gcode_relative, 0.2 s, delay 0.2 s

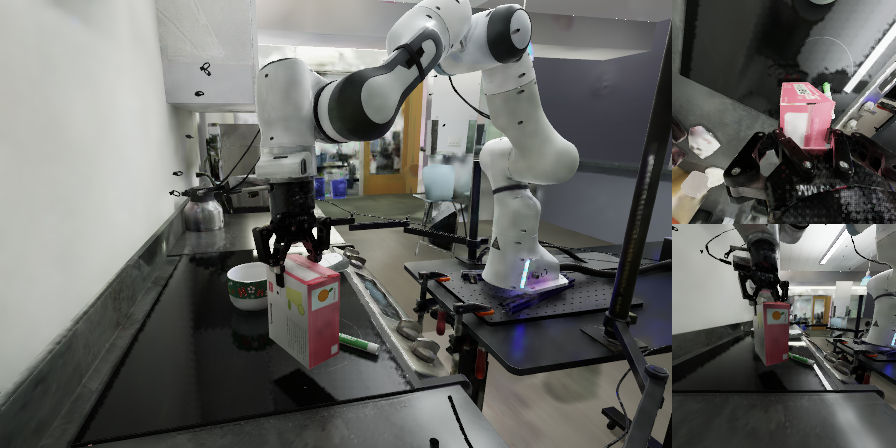R 613 238 173, -3 9 -100, -88 -47 -1, 63. Camera 669 810 418, -20 -95 -25, -98 21 0

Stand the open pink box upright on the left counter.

G91 G1 X0.0 Y0.0 Z0.0 A0.0 B0.0 C0.0 S22.1
